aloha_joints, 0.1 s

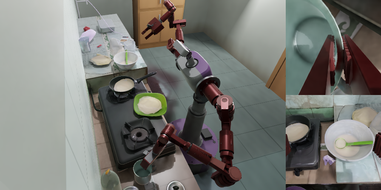R joints 158 24 -52 -117 123 97 41, 257 -470 529, 79 3 -61, 2 -100 -2, 92. L joints -8 31 -28 -107 -81 87 10, 488 443 138, 21 -16 -96, -80 -59 -8, 7. Camera 676 1029 1237, -19 -72 -66, -97 26 0
[-0.134, 0.537, -0.486, -1.871, -1.407, 1.521, 0.176, 0.07, 2.751, 0.420, -0.906, -2.047, 2.144, 1.698, 0.715, 1.00]

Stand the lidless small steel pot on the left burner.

[-0.146, 0.537, -0.493, -1.868, -1.421, 1.534, 0.180, 0.00, 2.751, 0.420, -0.906, -2.047, 2.144, 1.698, 0.715, 1.00]
